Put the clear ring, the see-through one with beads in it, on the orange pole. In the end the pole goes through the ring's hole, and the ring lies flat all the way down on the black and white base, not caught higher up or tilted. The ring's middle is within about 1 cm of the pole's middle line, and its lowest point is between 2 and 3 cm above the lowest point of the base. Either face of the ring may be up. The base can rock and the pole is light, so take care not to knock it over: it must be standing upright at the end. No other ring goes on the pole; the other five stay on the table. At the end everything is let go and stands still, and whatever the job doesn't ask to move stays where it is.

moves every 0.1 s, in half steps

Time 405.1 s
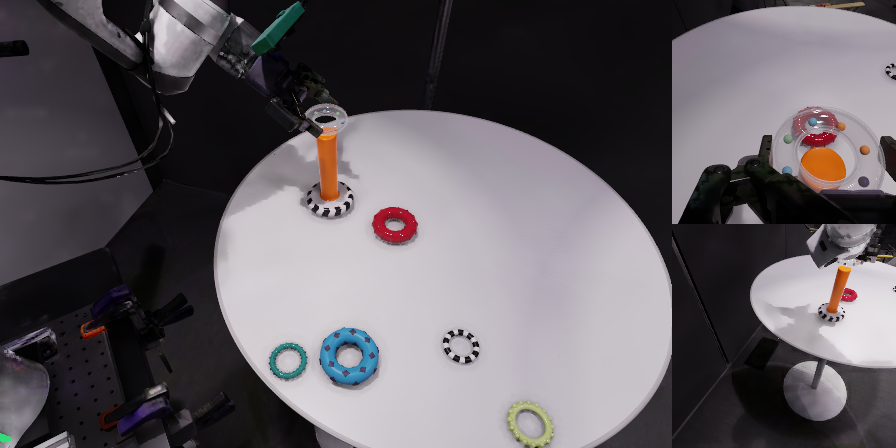C548 R501619422578557475468502405084e406517348

R491502503495504503490
R491502501496502505490
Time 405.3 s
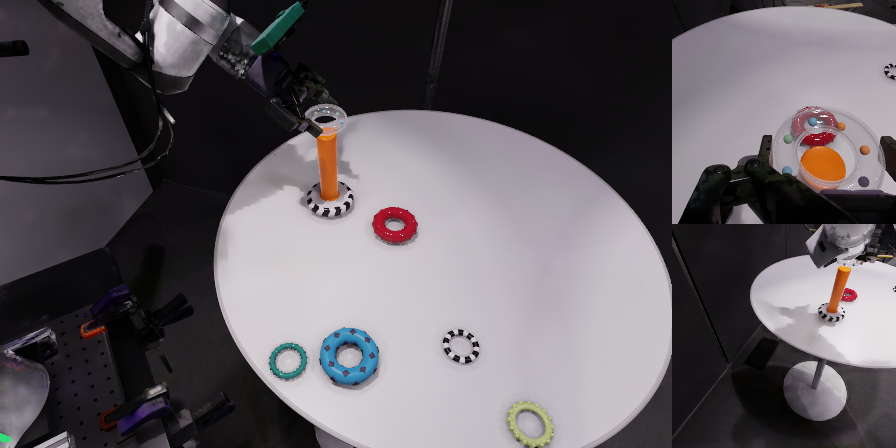C548 R501620422578557474467501405084e406517349

R493502502
hold
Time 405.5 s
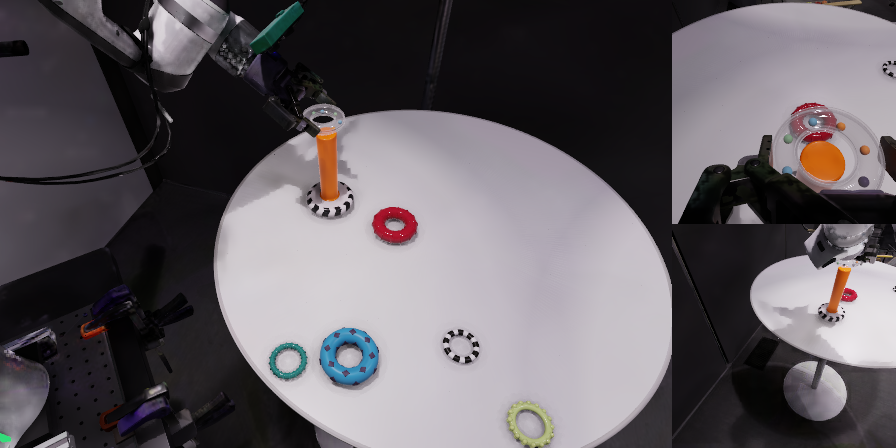C548 R500620423577558473467500406084e406517349

hold
hold
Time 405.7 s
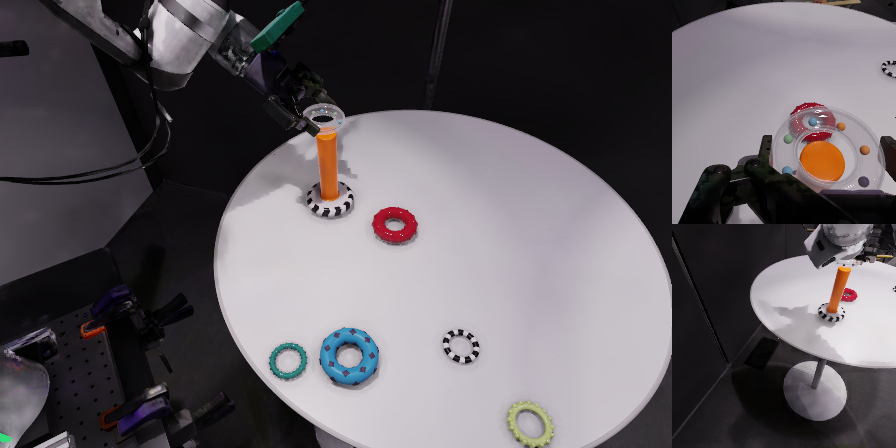C548 R500620423577558473467500406084e406517349

hold
hold
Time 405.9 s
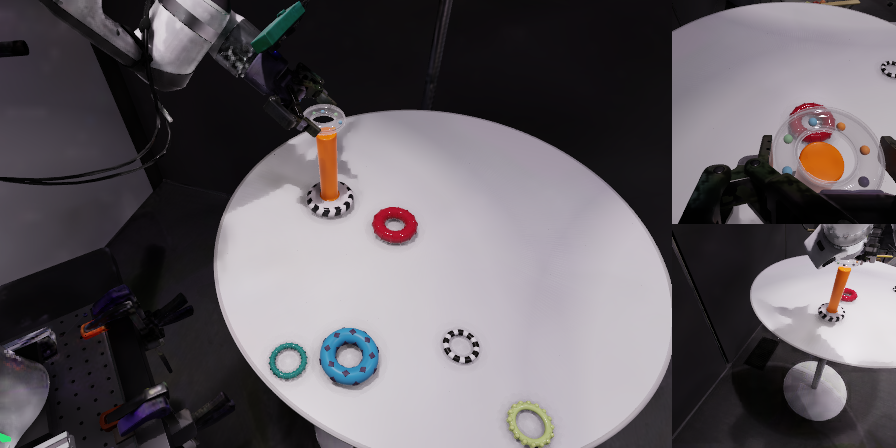C548 R500620422577558473467499406084e406517349

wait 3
R505504497
R511508491
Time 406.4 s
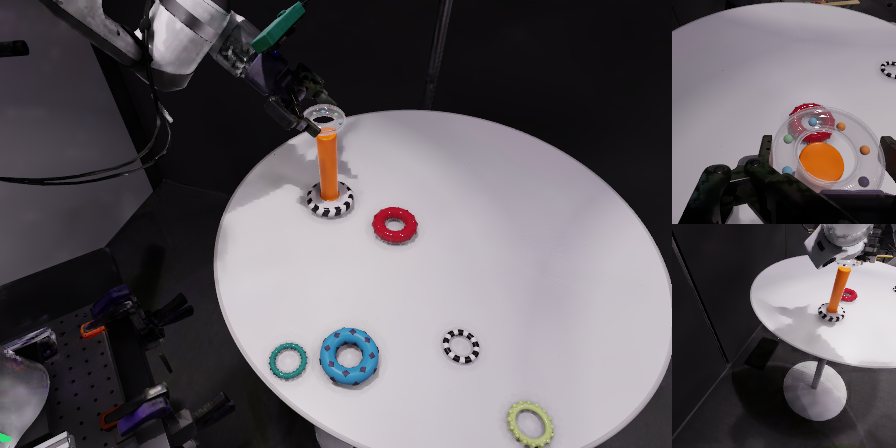C548 R500620422577558472467499406084e406517349

R511516493
R507522496
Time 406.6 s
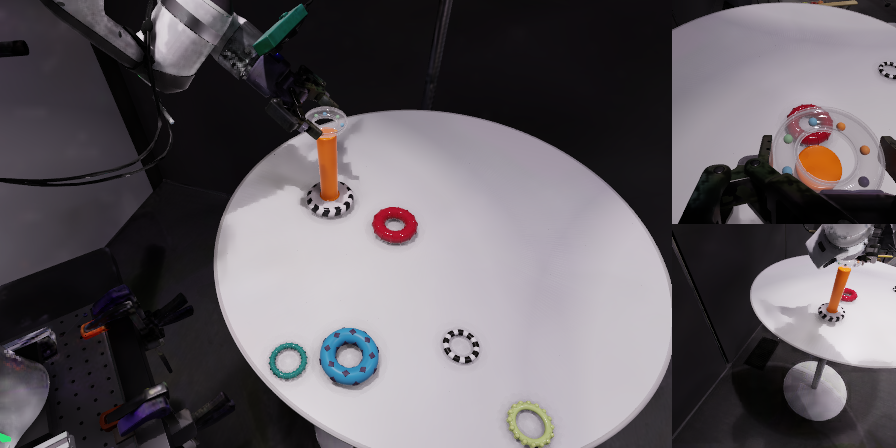C548 R501620421577558472466499406084e407518349

R504528501
R503530503
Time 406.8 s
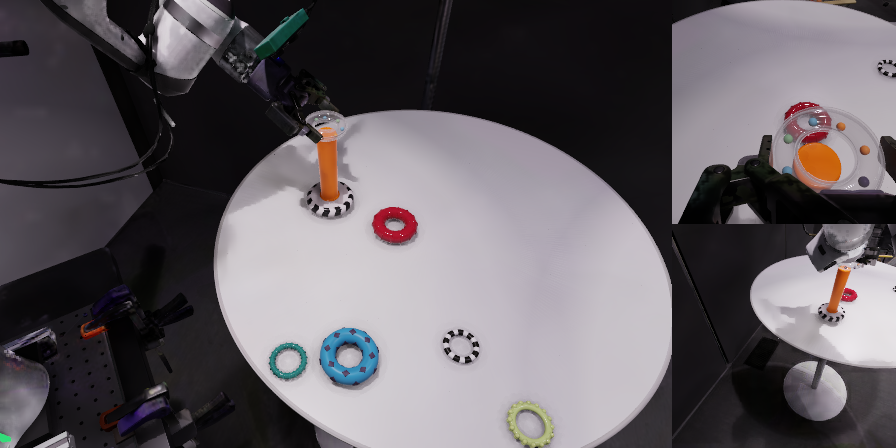C548 R501623420576558471466498406084e407518350

R503530505
R504530507505498497490
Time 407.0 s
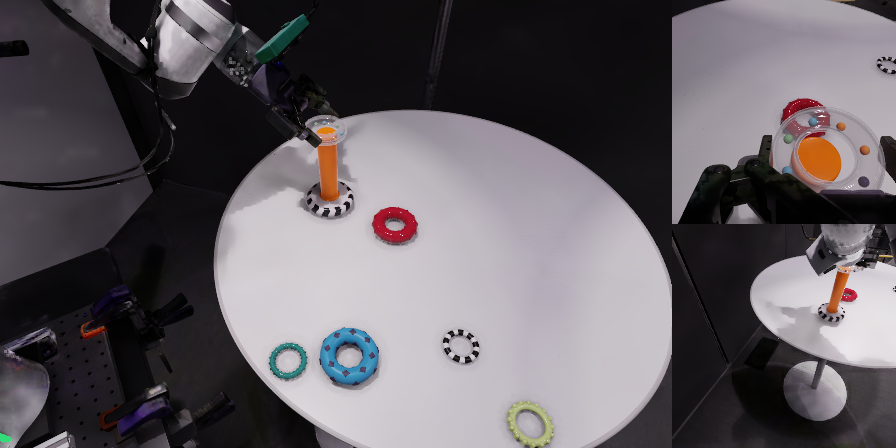C548 R501625420576558470466497406084e408519350

R505534510506498495490
R507538511506496495490
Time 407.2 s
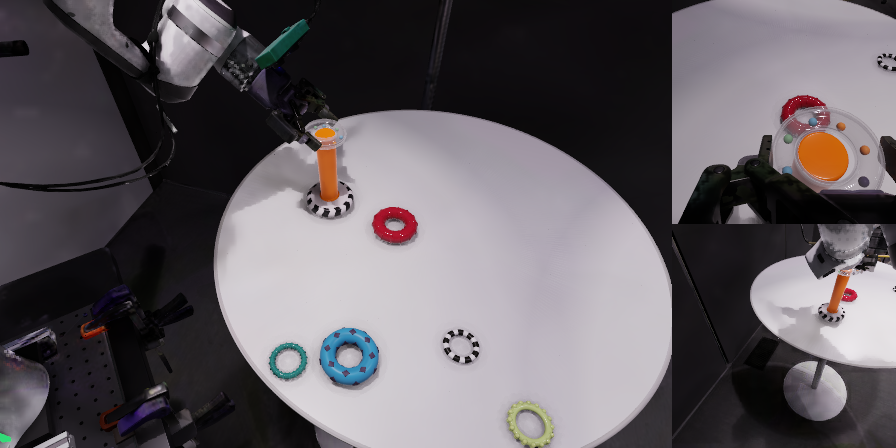C548 R500627420576558470465497406084e409520351

R509548511506496495490
R509558511506496495490
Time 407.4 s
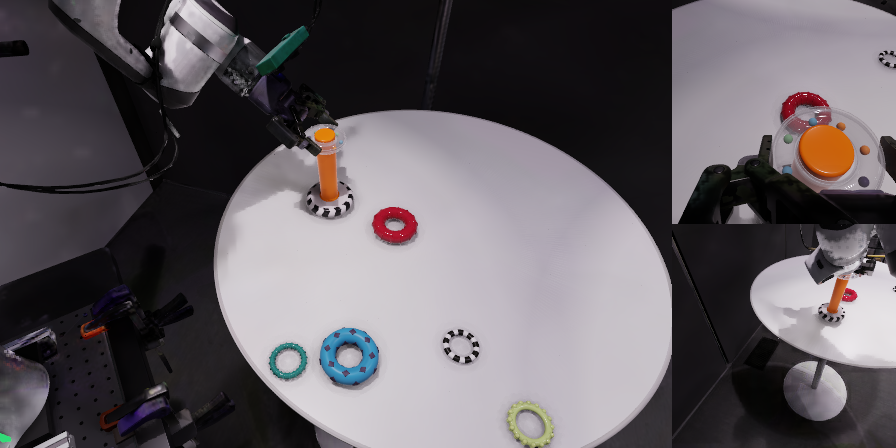C548 R500630420576558470465497406084e410521352

R510576514506496495490
R510590514506496495490
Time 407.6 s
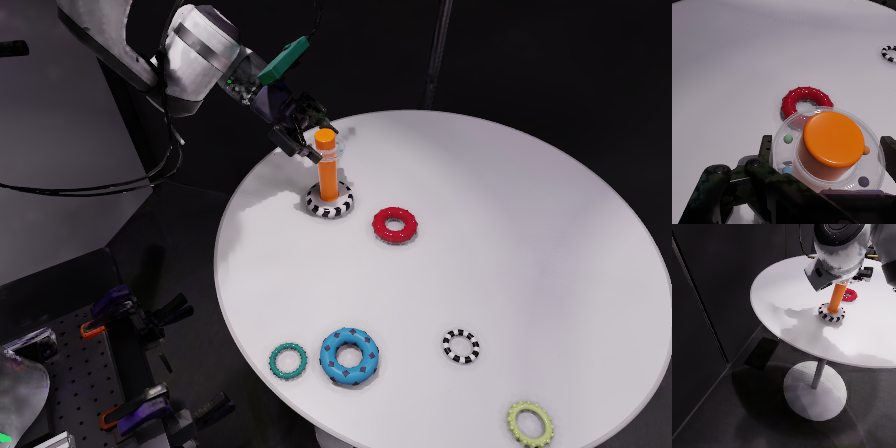C548 R501635420576558470466497406084e411523354

R510600516507496498490
R510604516507498498490
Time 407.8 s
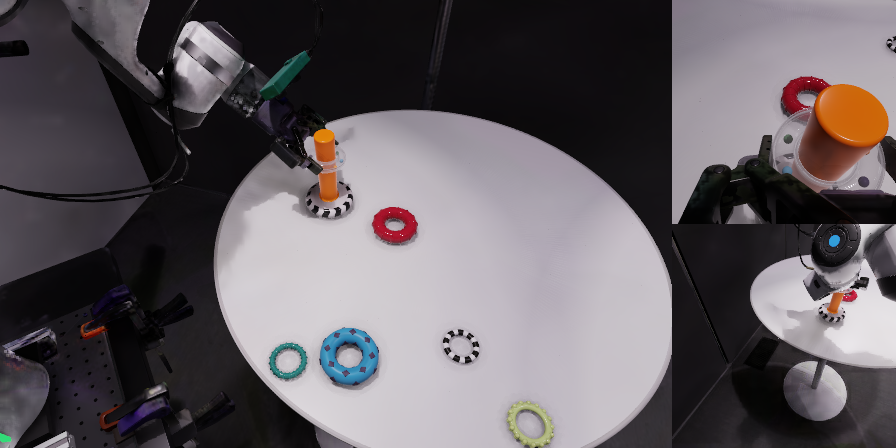C548 R501641420576557470466496406084e413526356

R510596516507498498490
R509586517507496496490
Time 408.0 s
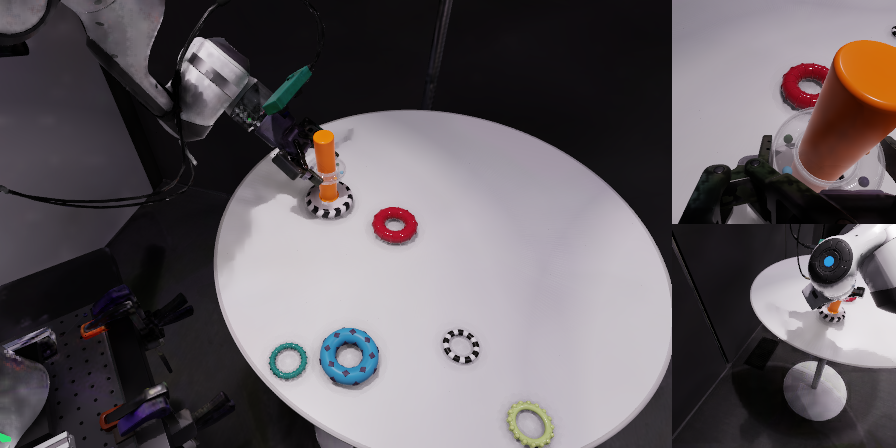C548 R501650420576558469465496406084e416531359

R509572517507496496490
R509548517507496498490
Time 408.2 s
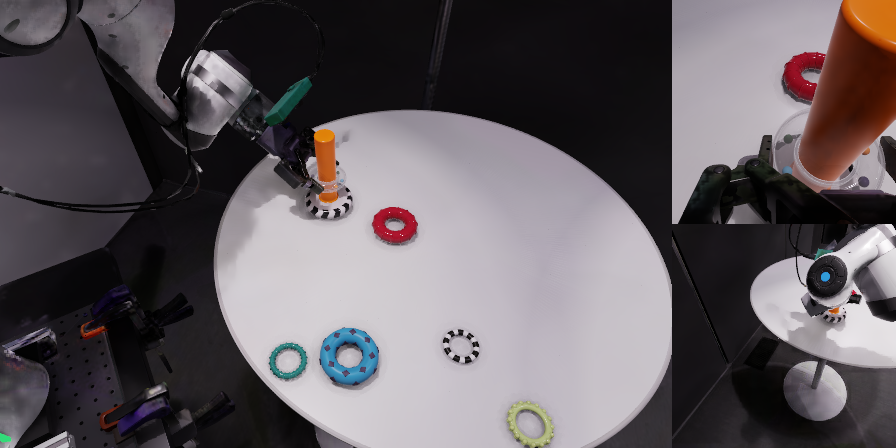C548 R501654420576557470465496406084e417533361

R508538515507496498490
R508530515507496498490
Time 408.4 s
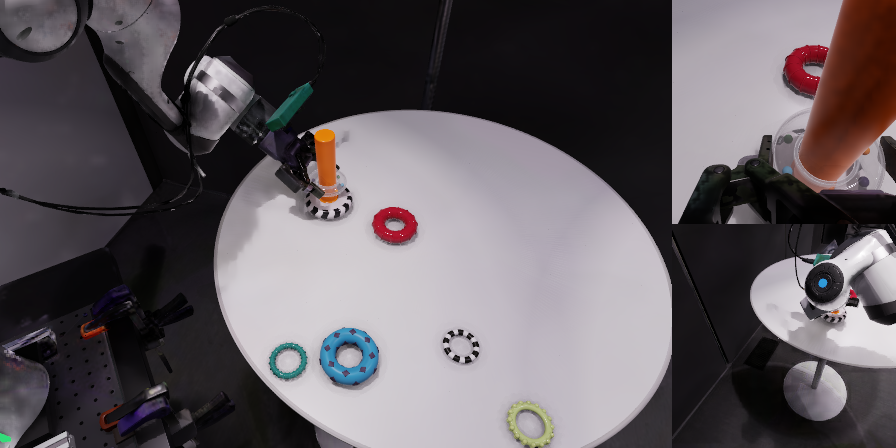C548 R501658420576557469465496406084e418536362

R506530514507496498490
R506528514507496498490
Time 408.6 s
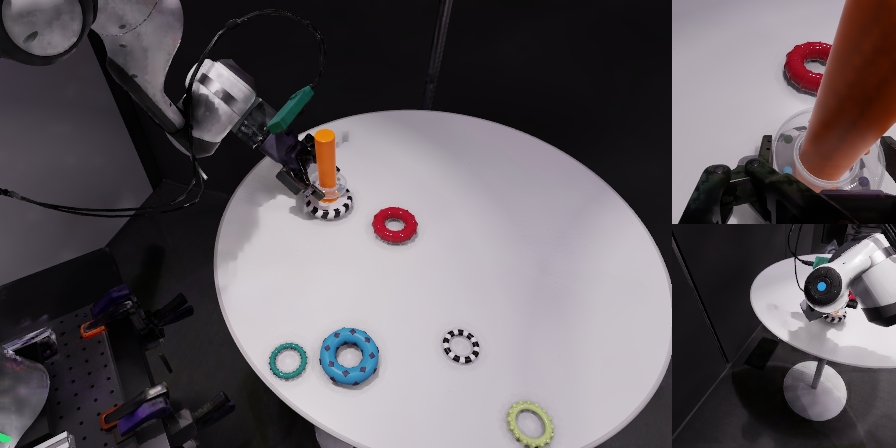C548 R501659420576557469465496406084e418537363

R506528514507496498490
R507526512507496496490
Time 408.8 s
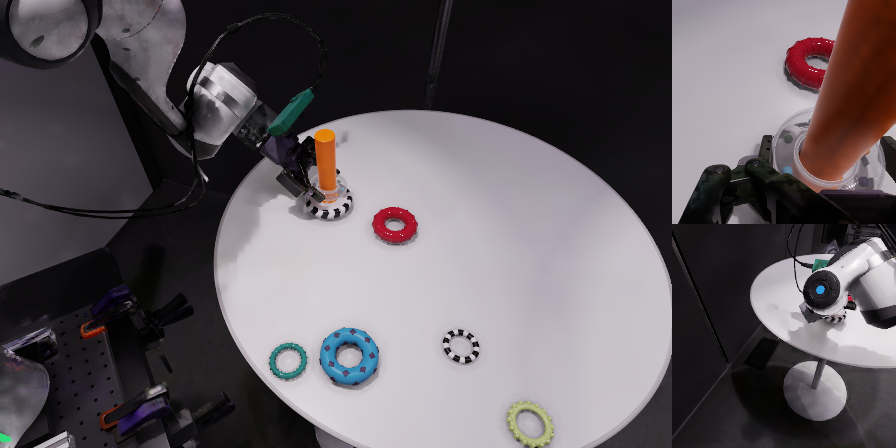C548 R501661420576557469465496406084e419538363

R505526512509496497490
R505526512509496499490
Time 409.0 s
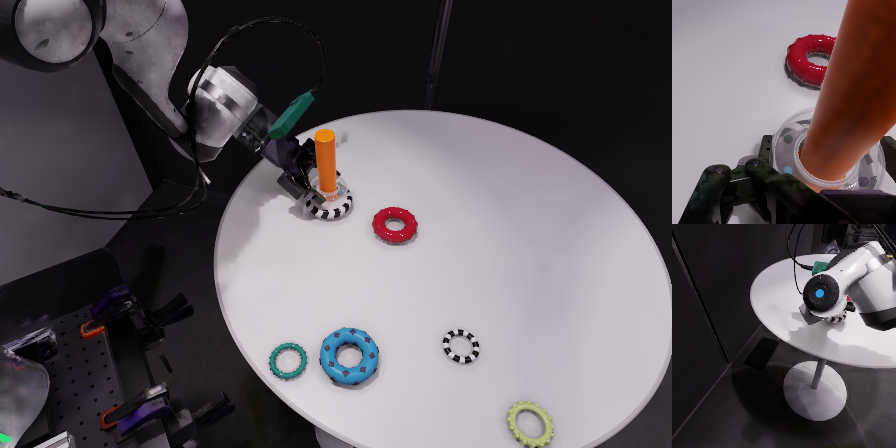C548 R501663420576557469465496406084e419539364

R505520512507496498490
R505514512507496498490
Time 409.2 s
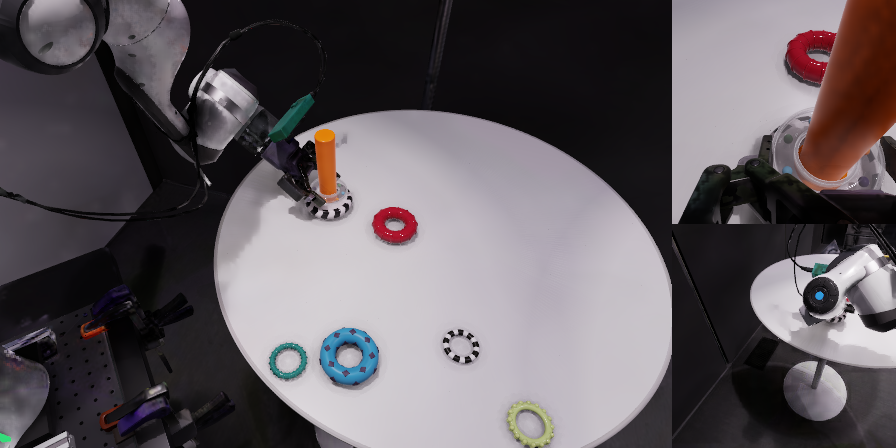C548 R502664420576557469465496406084e420540364

R505508512507496498490
R503506511507496498490
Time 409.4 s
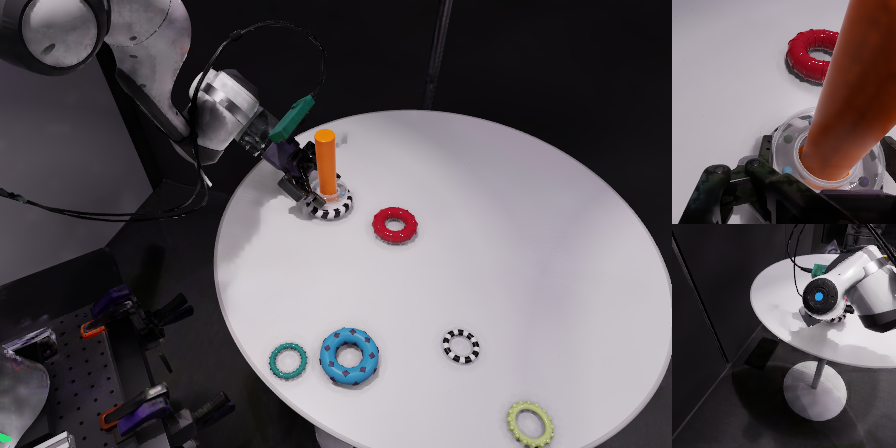C548 R502664420576557469465496406084e420540364

R503504511507496498490
R503504511507496498490
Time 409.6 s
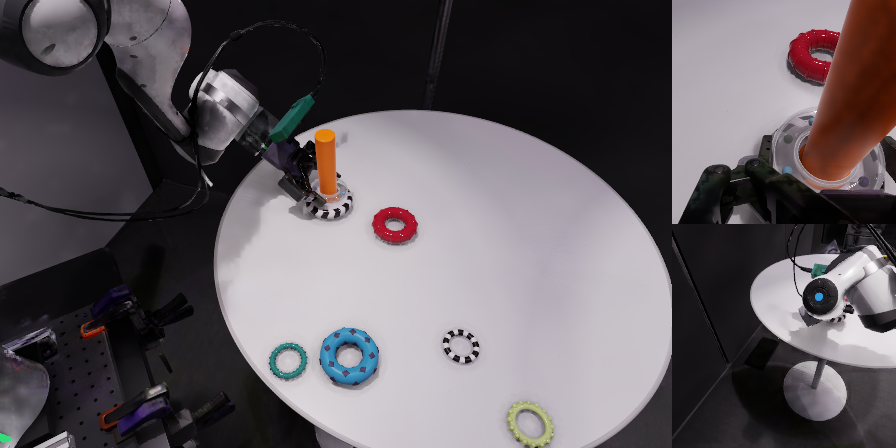C548 R502664421576557470465497406084e420540364

R501504509507496498490
R501504504
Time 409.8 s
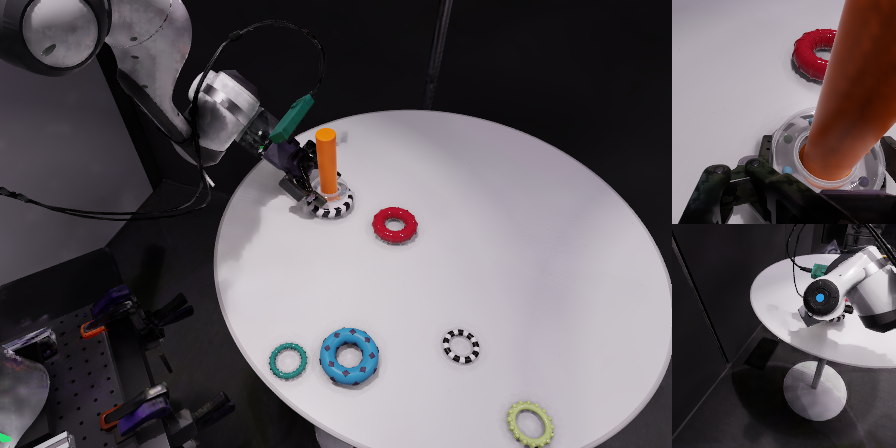C548 R502664422577557471466499406084e420540365

hold
hold
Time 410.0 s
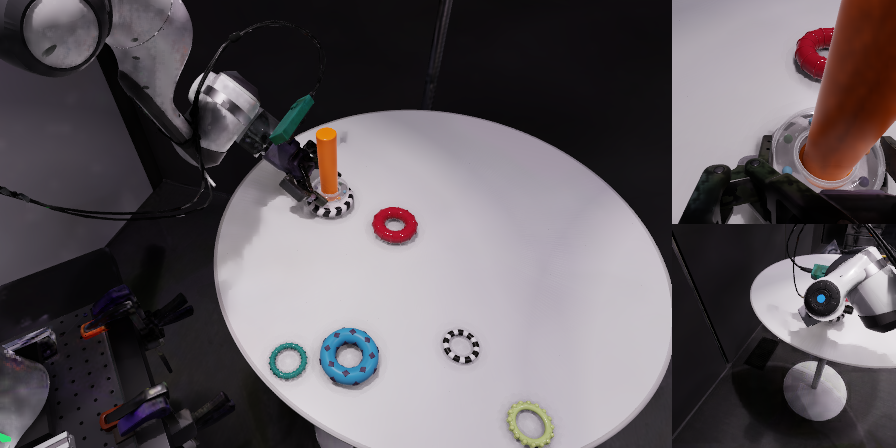C548 R502665422577557473467500406084e420540365

R497500497
R497498495
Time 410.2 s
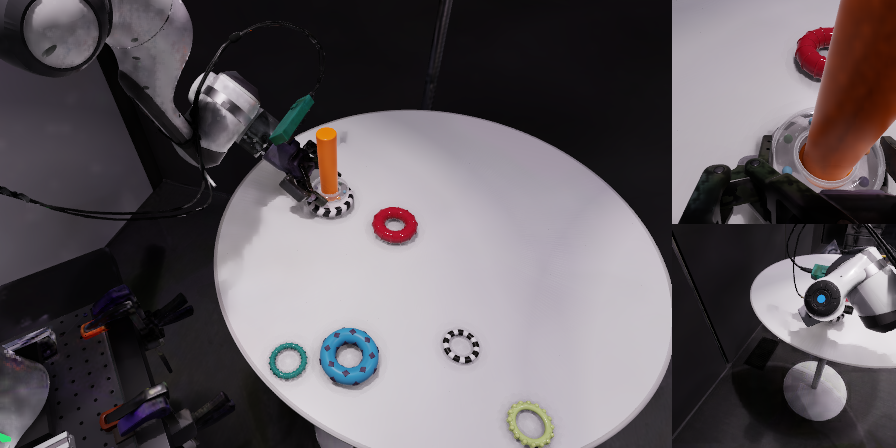C548 R502665422577557473467500406084e420540365

R497498495
R497498495
R499498496
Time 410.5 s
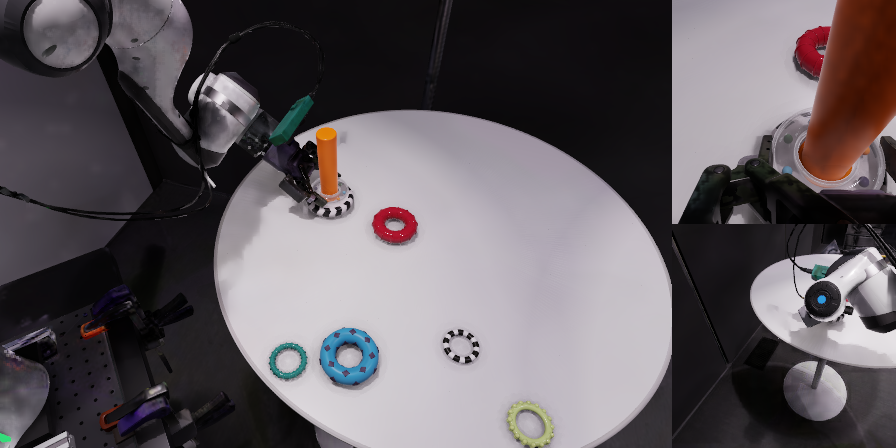C548 R502665422577557473467500406084e420540365

R499496498
R501496498
R501496498
R501496498
R501496498
R499496498
R499496498
hold
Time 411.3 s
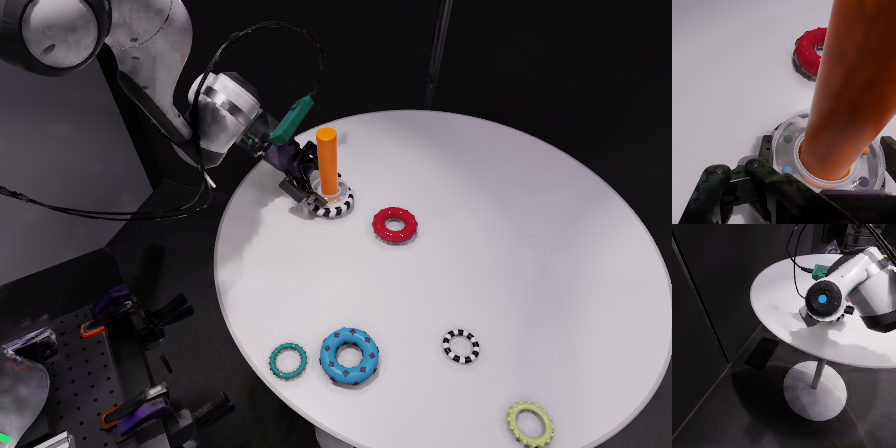C548 R502665422577557473467500406084e420540364

hold
hold
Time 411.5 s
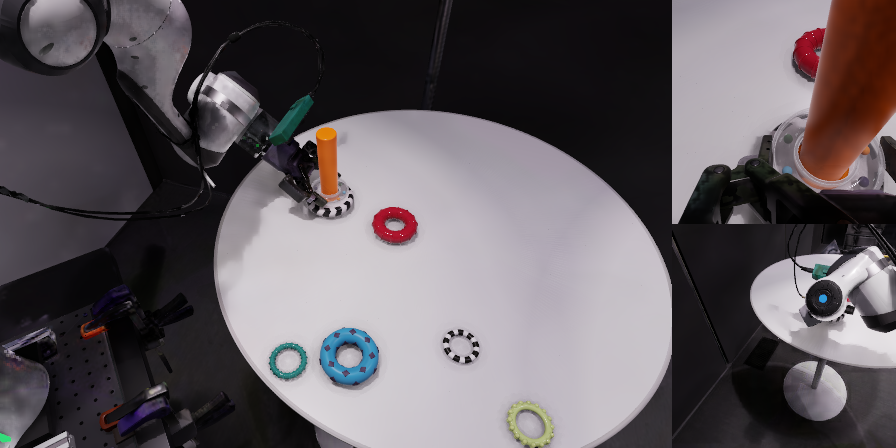C548 R502665422577557473467500406084e420540364

hold
hold
hold
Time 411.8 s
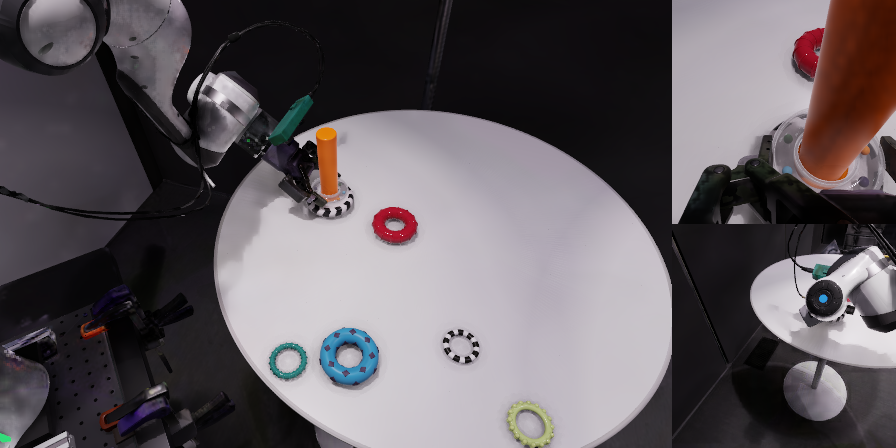C548 R502665422577557473467500406084e420540364

R499500502499500502514
hold
